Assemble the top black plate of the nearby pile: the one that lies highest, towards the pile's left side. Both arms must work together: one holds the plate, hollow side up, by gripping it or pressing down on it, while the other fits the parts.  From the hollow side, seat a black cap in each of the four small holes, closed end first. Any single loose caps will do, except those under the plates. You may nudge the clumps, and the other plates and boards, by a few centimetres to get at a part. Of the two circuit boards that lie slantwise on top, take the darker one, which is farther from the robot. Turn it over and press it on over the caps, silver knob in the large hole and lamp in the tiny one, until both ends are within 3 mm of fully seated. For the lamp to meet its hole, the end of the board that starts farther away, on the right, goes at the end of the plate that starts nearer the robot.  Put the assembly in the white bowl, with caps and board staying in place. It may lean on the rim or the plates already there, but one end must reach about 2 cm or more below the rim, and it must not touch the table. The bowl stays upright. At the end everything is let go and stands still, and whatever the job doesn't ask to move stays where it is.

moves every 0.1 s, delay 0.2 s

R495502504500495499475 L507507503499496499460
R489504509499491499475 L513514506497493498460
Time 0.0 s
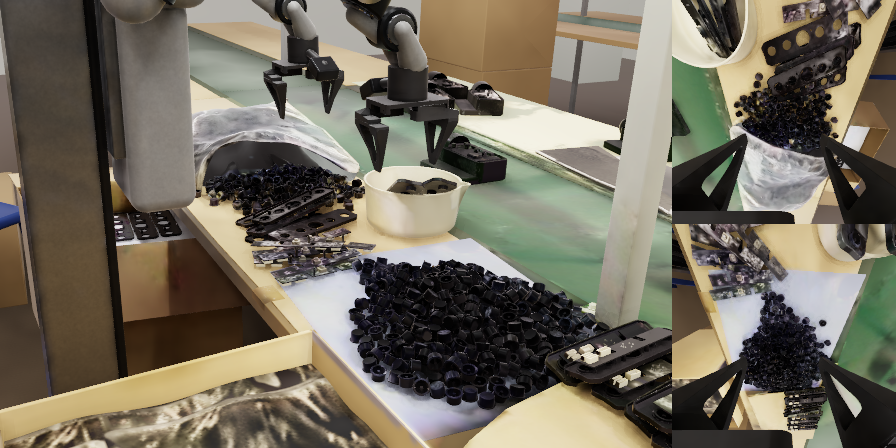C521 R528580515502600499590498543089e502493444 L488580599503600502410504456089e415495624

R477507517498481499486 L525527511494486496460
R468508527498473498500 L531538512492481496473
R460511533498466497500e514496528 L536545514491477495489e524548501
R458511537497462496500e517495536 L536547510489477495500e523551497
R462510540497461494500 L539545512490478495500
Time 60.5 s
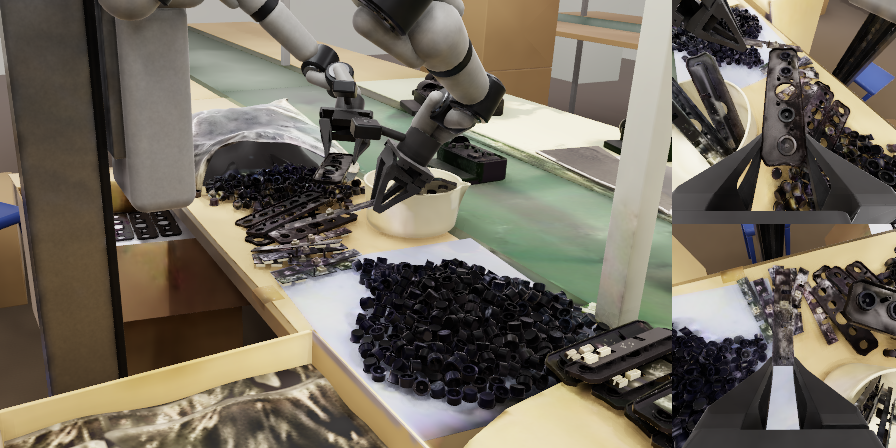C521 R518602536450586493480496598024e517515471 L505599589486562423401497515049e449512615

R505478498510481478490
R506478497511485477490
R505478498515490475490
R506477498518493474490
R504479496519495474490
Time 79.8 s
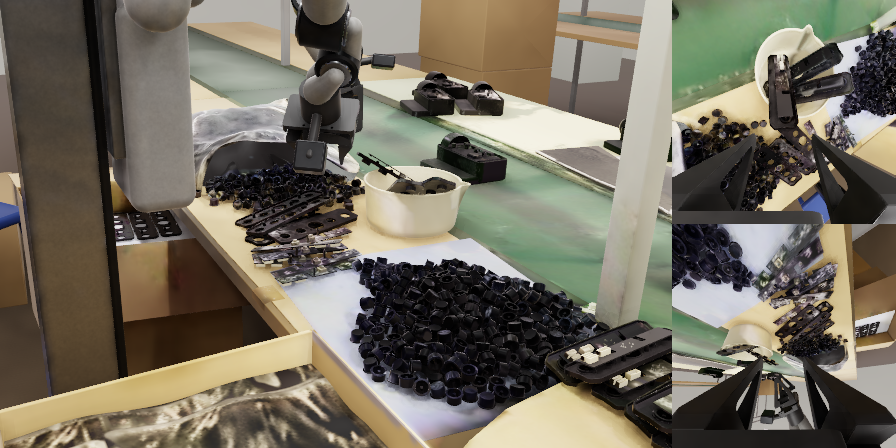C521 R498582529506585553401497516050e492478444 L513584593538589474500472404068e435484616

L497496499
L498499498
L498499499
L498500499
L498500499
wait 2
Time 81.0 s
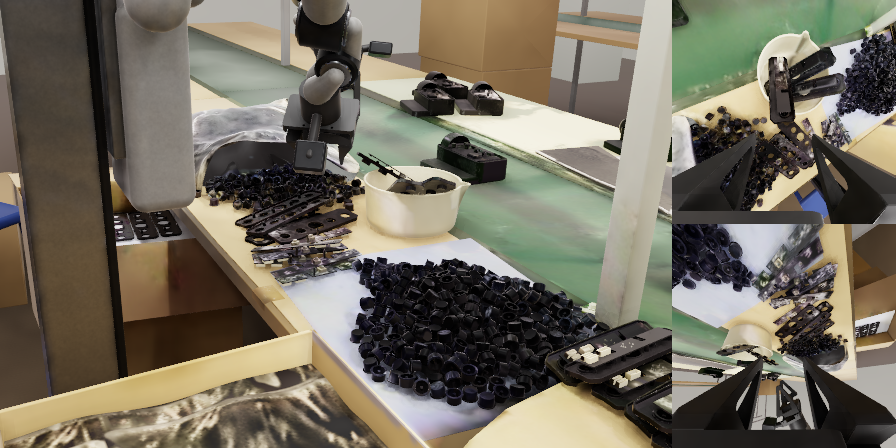C521 R498582529506585553401497516050e492478444 L512580594538589473500471404068e432480616

hold
hold
hold
hold
hold
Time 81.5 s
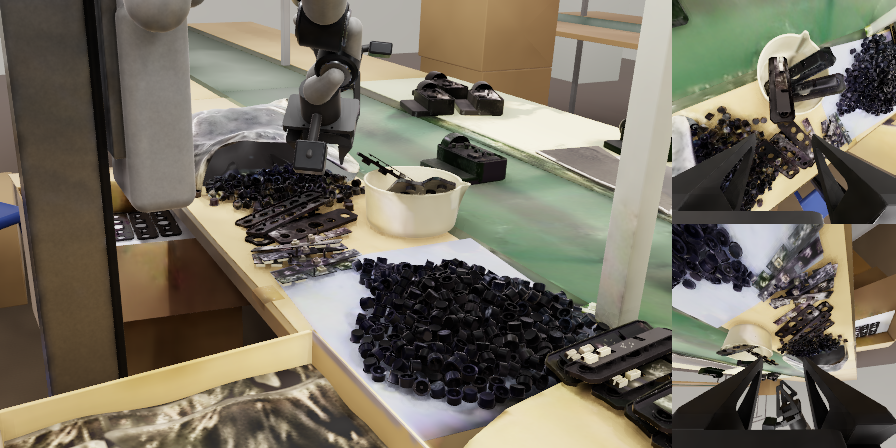C521 R498582529506585553401497516050e492478444 L512580594538589473500471404068e432480616

hold
hold
hold
hold
hold
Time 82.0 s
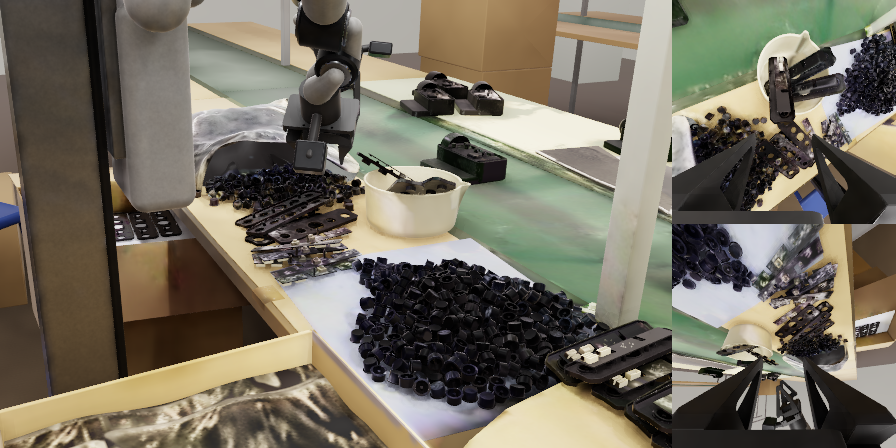C521 R498582529506585553401497516050e492478444 L512580594538589473500471404068e432480616

done
